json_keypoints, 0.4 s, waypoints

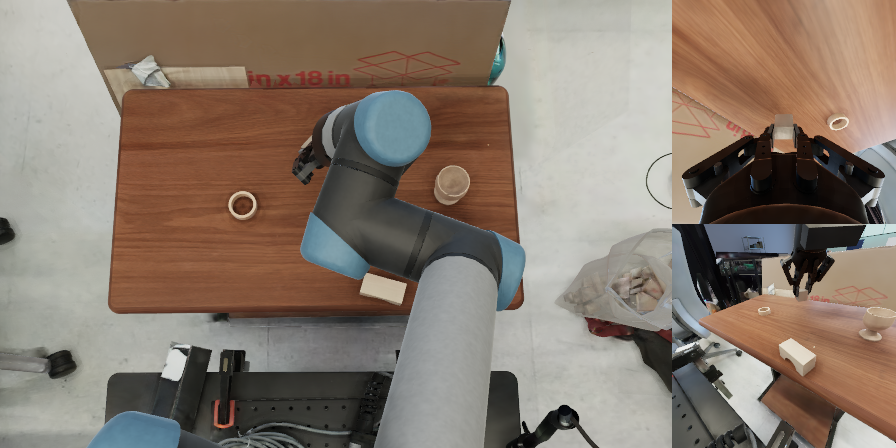R 644 23 73, 25 32 -91, -78 63 1, 26. Camera 316 -23 972, 23 2 -97, 4 -100 -1
{"arm": {"points": [613.5, -15.3, 182.9, 661.6, 8.6, 73.1, 625.5, 37.6, 73.4]}}

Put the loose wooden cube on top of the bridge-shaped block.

{"arm": {"points": [605.7, -20.1, 198.7, 643.9, 12.0, 89.1, 628.2, 24.6, 89.2]}}
